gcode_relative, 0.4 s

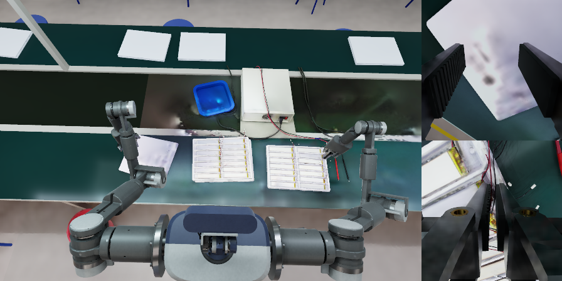R 463 -599 44, -1 1 -100, -48 -88 0, 4. L 453 422 141, -5 3 -100, 69 -72 -6, 46. Camera -19 22 1275, 42 0 -91, 2 -100 1

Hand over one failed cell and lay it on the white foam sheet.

T1 G91 G1 X13.5 Y-0.4 Z11.8 A0.0 B0.0 C0.0 S0.0
T2 G91 G1 X-0.7 Y1.6 Z-0.8 A-0.2 B-0.7 C6.8 S46.0
